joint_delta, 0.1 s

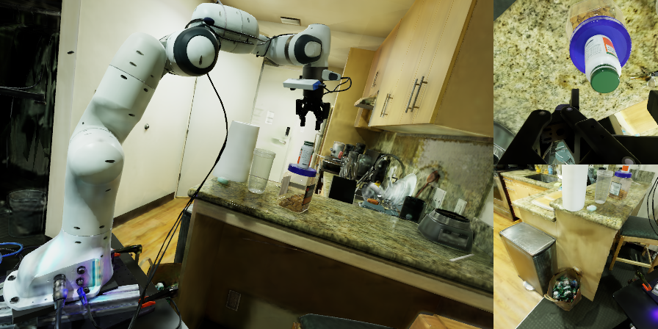R joints -13 18 3 -66 0 99 -4, 691 -124 334, 27 -3 -96, 12 99 0, 70. Camera -201 -675 341, 72 67 -19, 70 -69 22

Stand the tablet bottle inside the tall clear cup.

R491509506455511548451495
